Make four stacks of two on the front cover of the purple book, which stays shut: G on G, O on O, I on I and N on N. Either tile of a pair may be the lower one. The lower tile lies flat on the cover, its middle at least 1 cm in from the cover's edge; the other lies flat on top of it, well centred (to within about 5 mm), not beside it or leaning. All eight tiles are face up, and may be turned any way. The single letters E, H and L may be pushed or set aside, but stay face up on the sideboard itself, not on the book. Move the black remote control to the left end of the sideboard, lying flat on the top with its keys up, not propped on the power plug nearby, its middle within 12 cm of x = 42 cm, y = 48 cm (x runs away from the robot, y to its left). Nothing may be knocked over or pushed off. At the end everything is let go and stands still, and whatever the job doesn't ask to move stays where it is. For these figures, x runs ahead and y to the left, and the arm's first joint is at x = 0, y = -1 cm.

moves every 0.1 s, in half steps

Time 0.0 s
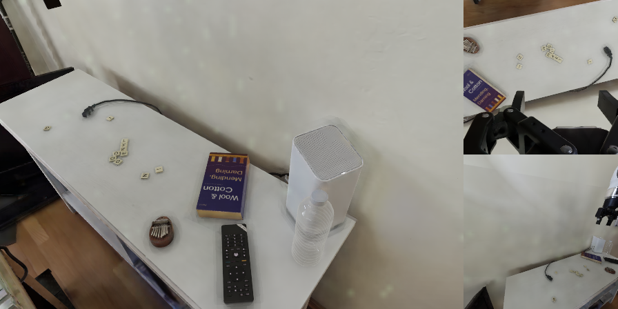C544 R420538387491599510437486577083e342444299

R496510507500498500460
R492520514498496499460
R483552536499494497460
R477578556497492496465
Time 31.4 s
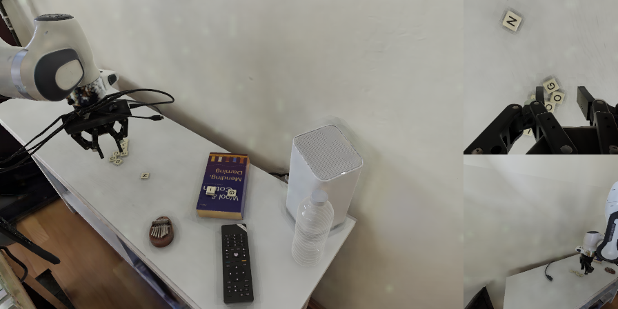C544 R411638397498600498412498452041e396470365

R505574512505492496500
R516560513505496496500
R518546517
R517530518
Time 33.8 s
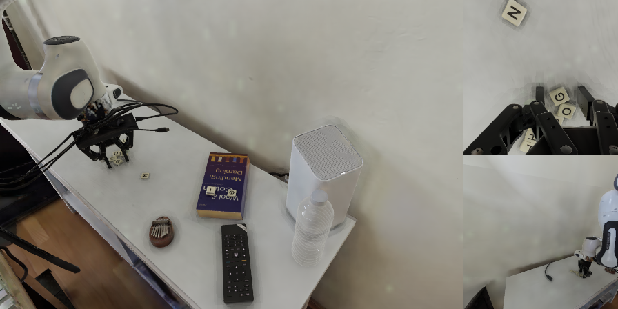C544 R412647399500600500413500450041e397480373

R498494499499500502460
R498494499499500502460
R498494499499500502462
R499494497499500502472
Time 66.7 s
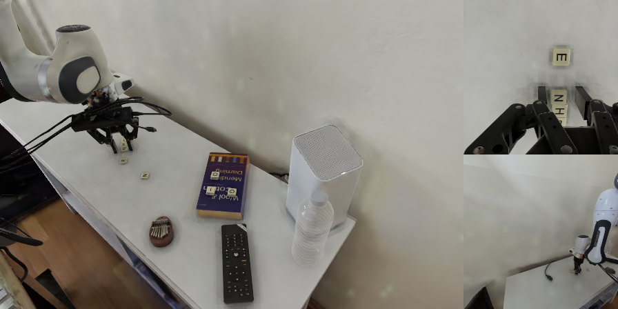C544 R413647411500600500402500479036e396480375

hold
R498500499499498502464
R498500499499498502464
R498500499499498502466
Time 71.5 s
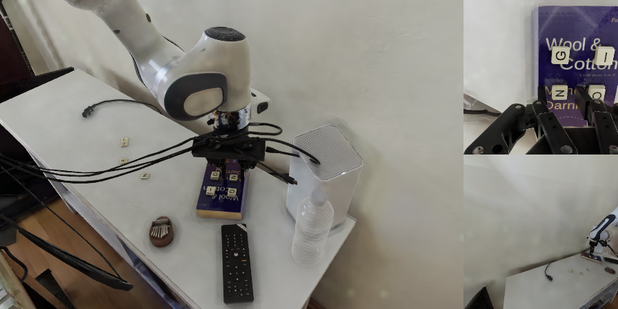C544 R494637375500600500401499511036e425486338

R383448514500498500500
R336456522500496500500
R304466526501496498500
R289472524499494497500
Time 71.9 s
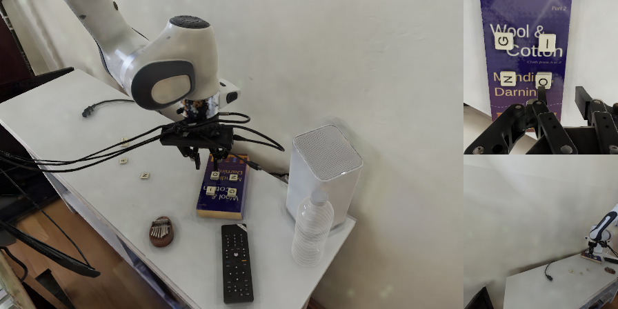C544 R474634381497600500400497508036e419478342

R290474518500494496500
R297474513498494495500
R323490509501494494500
R347508506501494494500
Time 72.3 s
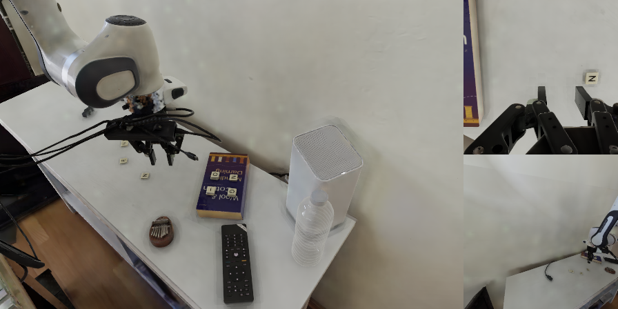C544 R446635386498600499400498504036e410472351

R391532500503494495500
R428550495503496495500
R463556493
R483556493
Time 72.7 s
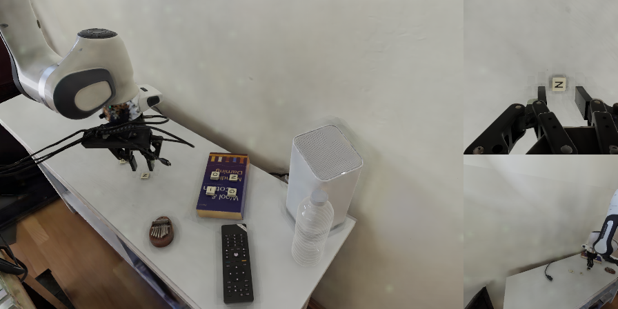C544 R434642386499600498400499502036e407474358

R493546496
R502532501
R504518505
R503508506
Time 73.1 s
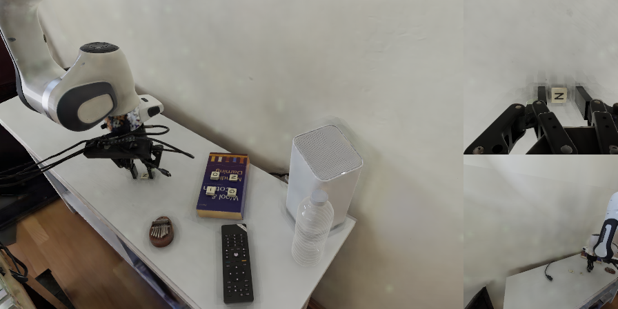C544 R434647385499600498400499502036e409479361

R501502507
R499500506
R498500504
hold
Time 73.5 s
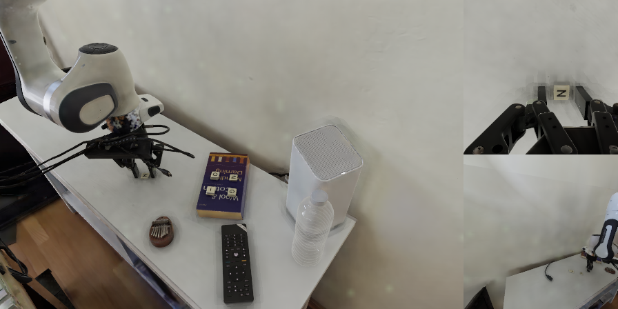C544 R435647386500600500400500502036e409479361

R496500498
R496498498
R496498498
R496498498
R496498498
R496498498
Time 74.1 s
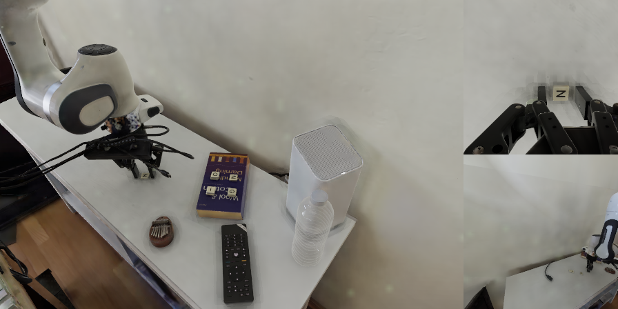C544 R434647386500600500400500502036e409480361

hold
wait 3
R500496500
R500496500
R500494500500498500463
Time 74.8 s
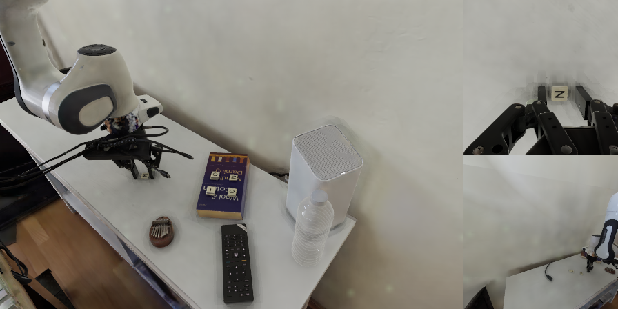C544 R434647386500600500400500502035e409480361

R500494500500498500463
R500494500500498500466
R500494500500498500476
R500480500500498500482
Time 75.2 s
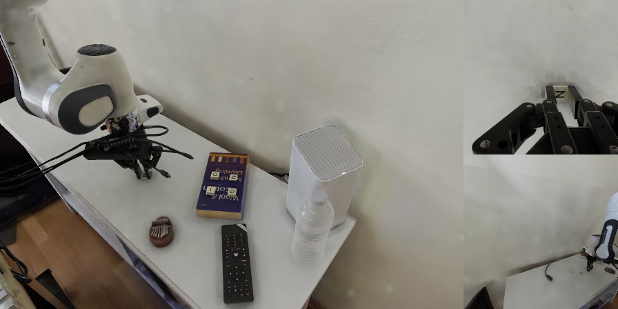C544 R434647386500600500400500502018e409479361

R501466498500498500482
R514434496499500502482
R525406491
R569406483498504504490
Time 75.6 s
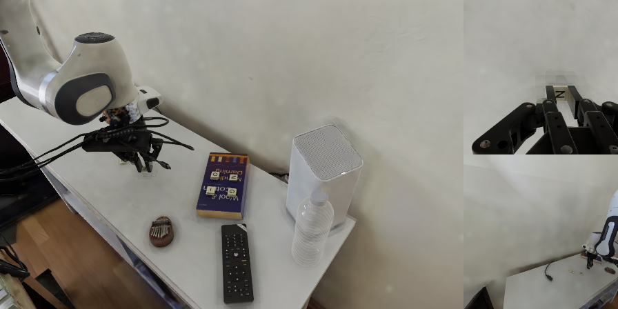C544 R437640387501600501400501503018e408474357

R607414471
R648442462498504504490
R676472461498504504490
R685496468500504504490
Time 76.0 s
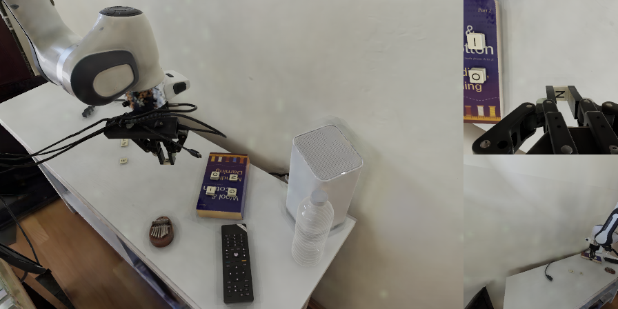C544 R458629380502600499400503506018e410468345

R685510477500504504490
R668524488501506507490
R652532496502506508490
R628542503504504509490
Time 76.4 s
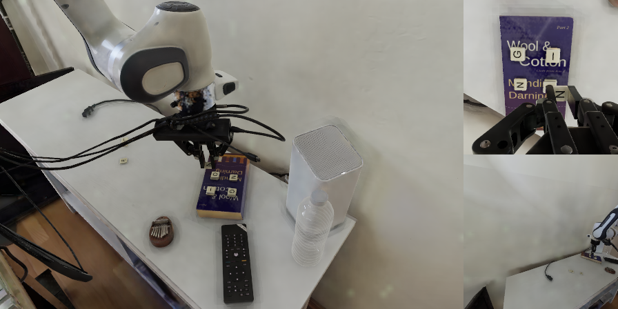C544 R482627374503600498401504510018e417474339

R610548507504504509490
R574558510505502507490
R544564515505502507490
R520560518505500507490
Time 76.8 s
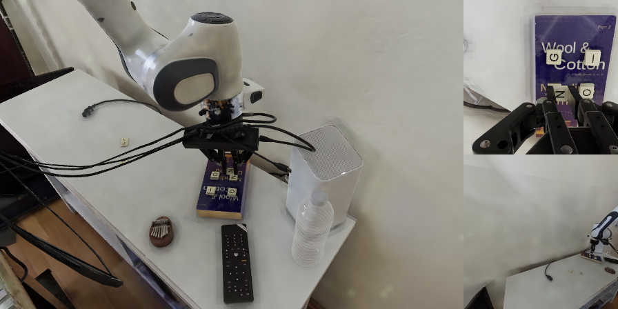C544 R493633373503600498401503511018e422481338

R511550517505500507490
R509536516503500506490
R509524516503498506490
R508518515504498505490
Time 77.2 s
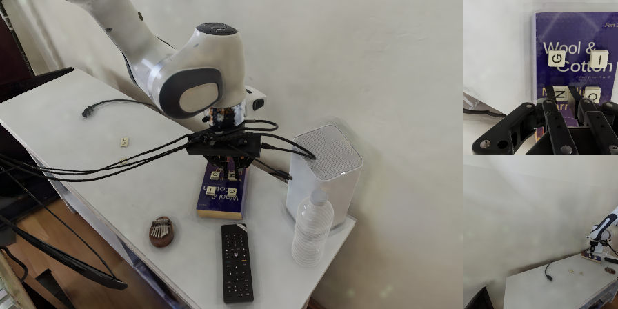C544 R493636374502600498401502512018e424485339

R506514515504498505490
R504514514503500506490
R502514513503500506490
R503514511503500506490
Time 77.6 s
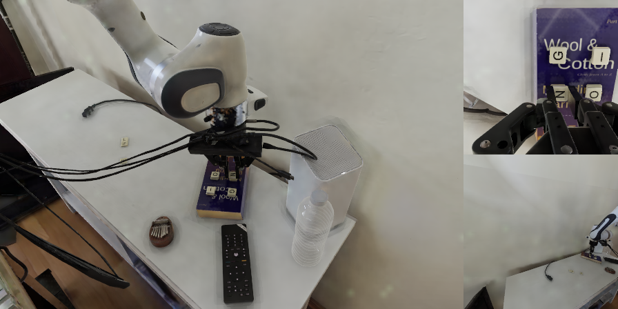C544 R494637375501600499401501511018e425486339

R503512506
R502508501
hold
hold
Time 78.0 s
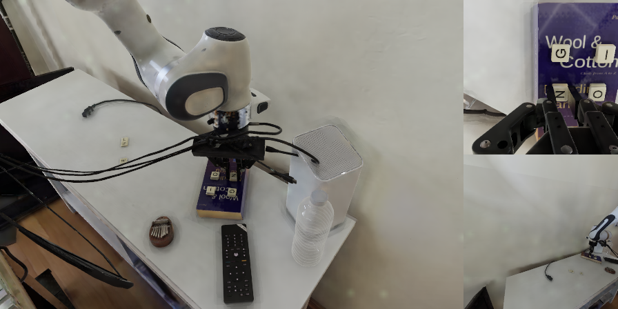C544 R494638375499600500401499511018e426488339

R498496499
R497496501
R497496501
R497496501
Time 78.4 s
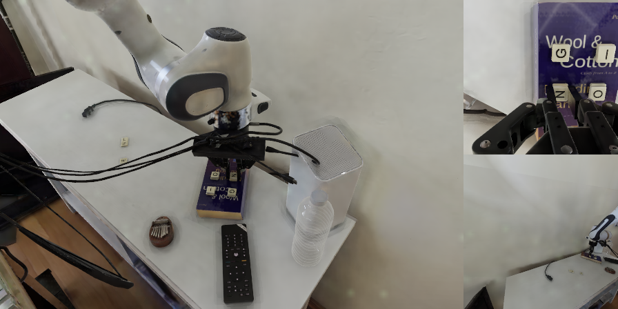C544 R494638376499600500401499511018e426488338

R498496499
R498496499
R498496499
R498496499
R498496499498500499518
R498496499498500499518
R498496499498500499518
